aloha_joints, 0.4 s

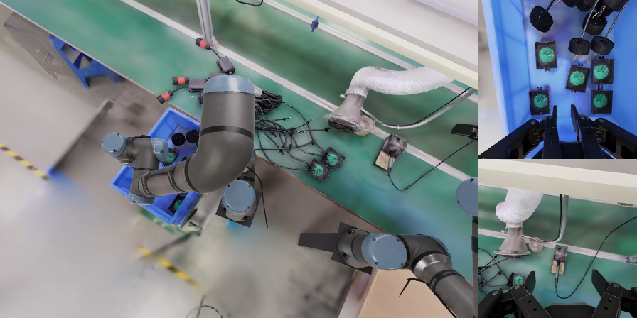R joints -71 -53 -112 -77 82 16, 376 -316 597, 49 1 -87, 1 -100 -1, 88. L joints 18 -94 -132 -45 90 120, 1 683 225, 0 0 -100, -21 -98 0, 24. Camera -112 215 1239, 28 11 -96, 35 -94 0
[0.318, -1.636, -2.298, -0.779, 1.575, 2.095, 0.28, -1.245, -0.927, -1.961, -1.336, 1.426, 0.276, 1.00]

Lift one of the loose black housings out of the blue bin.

[0.331, -1.926, -2.399, -0.388, 1.575, 2.253, 0.27, -1.245, -0.927, -1.961, -1.336, 1.426, 0.276, 1.00]
